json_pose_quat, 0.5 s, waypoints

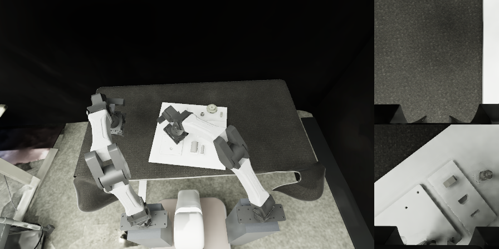R 369 87 28, 27 24 -93, 67 -74 1, 32. L 359 365 138, 37 -5 -93, -14 -99 0, 33. Camera -164 48 996, 55 -1 -84, -5 -100 -3
{"right": {"position": [0.369, 0.087, 0.028], "rotation": [0.062, -0.916, -0.356, -0.172], "gripper": 0.032}, "left": {"position": [0.359, 0.365, 0.138], "rotation": [0.014, 0.980, -0.070, 0.188], "gripper": 0.033}}

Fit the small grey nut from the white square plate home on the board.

{"right": {"position": [0.368, 0.092, 0.049], "rotation": [0.073, -0.912, -0.356, -0.188]}, "left": {"position": [0.359, 0.365, 0.139], "rotation": [0.012, 0.979, -0.071, 0.189]}}
